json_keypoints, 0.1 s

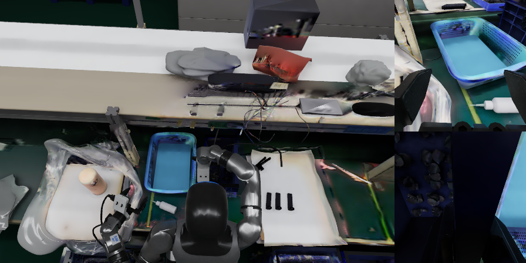R 310 -3 116, 13 -10 -99, 3 100 -9, 16. L 161 270 151, 88 -39 -28, -38 -92 6, 81. Camera -121 44 1081, 54 0 -84, 3 -100 3
{"right": {"points": [294.6, 8.6, 234.0, 309.9, -20.8, 117.3, 310.9, 15.1, 113.9]}, "left": {"points": [55.3, 316.8, 184.4, 141.4, 224.0, 154.0, 180.2, 316.7, 147.7]}}

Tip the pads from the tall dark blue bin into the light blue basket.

{"right": {"points": [293.6, 11.1, 256.6, 309.5, -5.8, 138.5, 309.9, 14.2, 137.4]}, "left": {"points": [55.6, 316.6, 184.5, 141.4, 223.4, 154.1, 180.6, 316.9, 147.7]}}
